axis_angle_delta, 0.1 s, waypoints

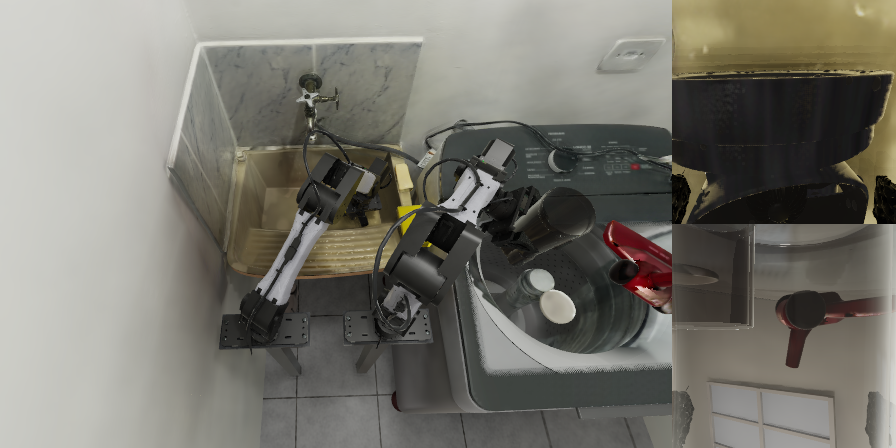R 144 -451 403, -43 -81 -39, 87 -49 7, 84. L 423 -104 45, 26 7 -96, 19 -98 -2, 90. Camera -184 -5 1088, 47 -3 -88, -3 -100 1

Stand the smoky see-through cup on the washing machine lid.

right position: 0.0 0.0 0.0; rotation: 0.68 -0.43 0.60 0.6; gripper: 9.4
left position: -0.1 0.0 0.0; rotation: -0.74 0.26 0.61 0.1; gripper: 5.0
